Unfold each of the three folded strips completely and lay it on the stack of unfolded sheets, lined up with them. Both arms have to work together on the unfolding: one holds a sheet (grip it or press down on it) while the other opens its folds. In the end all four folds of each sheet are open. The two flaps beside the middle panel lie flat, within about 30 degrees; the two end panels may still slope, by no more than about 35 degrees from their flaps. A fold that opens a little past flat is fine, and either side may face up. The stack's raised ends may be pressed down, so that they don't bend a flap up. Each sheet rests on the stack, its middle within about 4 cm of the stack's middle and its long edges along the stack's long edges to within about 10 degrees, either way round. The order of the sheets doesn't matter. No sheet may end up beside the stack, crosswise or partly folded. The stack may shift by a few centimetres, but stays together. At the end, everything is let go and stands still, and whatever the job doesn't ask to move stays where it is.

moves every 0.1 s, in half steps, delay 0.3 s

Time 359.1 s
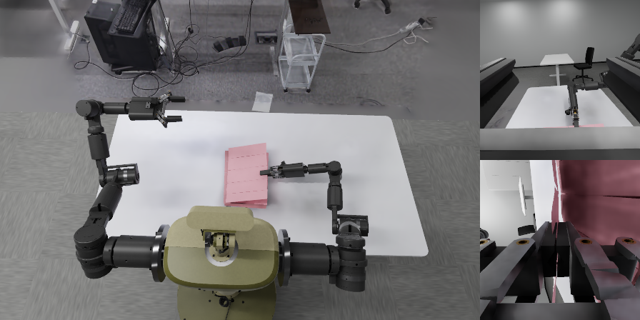C562 R534823397406535506535594498001e609792323 L454719417600494495496505400076e377759362

R500500500500500500506
hold
hold
hold
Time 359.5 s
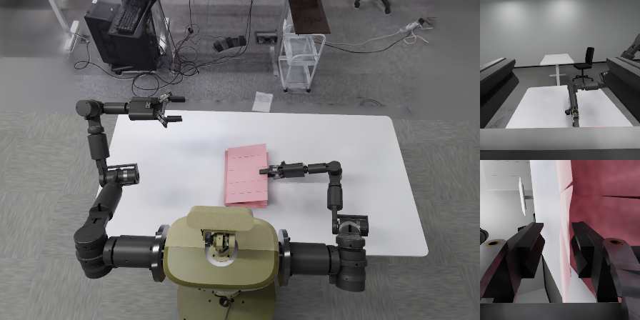C562 R534823397406535506535594498027e609792323 L454719417600494495496505400076e377759362

R500504500500500492500
R499506501499500483500
R499508499500498479500
R500510500500498479500
R503518500500500479500
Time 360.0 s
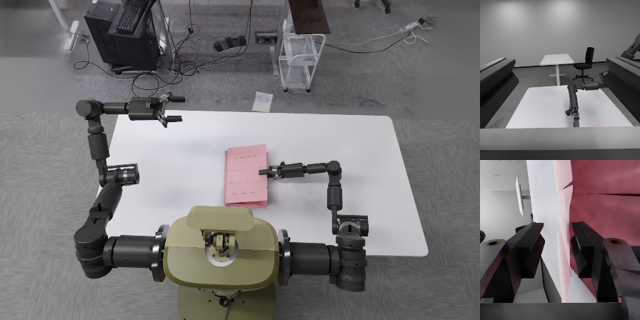C562 R533824397408540506540592497027e610792323 L454719417600494495496505400076e377759362

R506526500499500477500
R507528501499500477500
R506522503501500484500
R506520500501500490500
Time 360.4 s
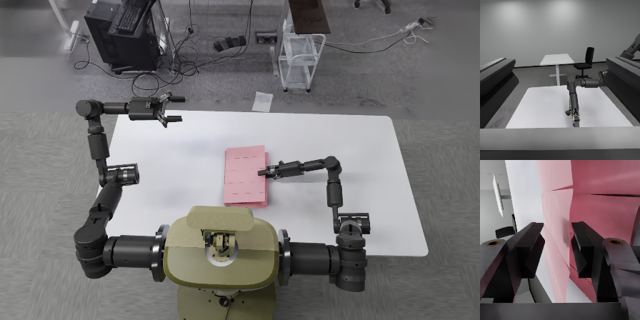C562 R533827397416554505554584497027e611791324 L454719417600494495496505400076e377759362

R515512498500500494500
R525504499
R528500499
R528500499
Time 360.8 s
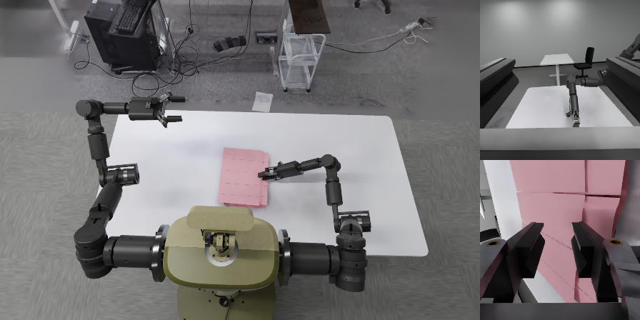C562 R535831397421561505561579497027e612790324 L454719417600494495496505400076e377759362

R528500499
R528500499
R525500499
R525498499
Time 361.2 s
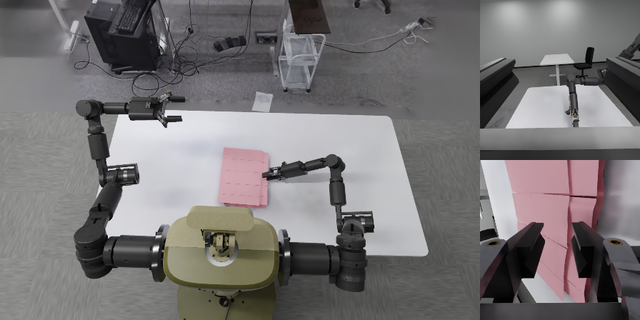C562 R541831397421561505561579497027e615789324 L454719417600494495496505400076e377759362

R528496499
R528494499
R521496500
R513488501
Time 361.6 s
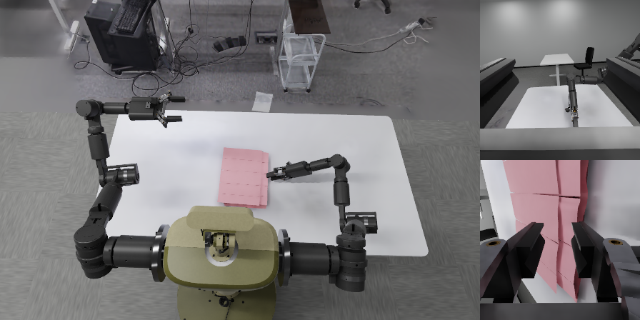C562 R547831397421561505561579497027e617789323 L454719417600494495496505400076e377759362

R508476500
R507472498
R508472500
R508472500
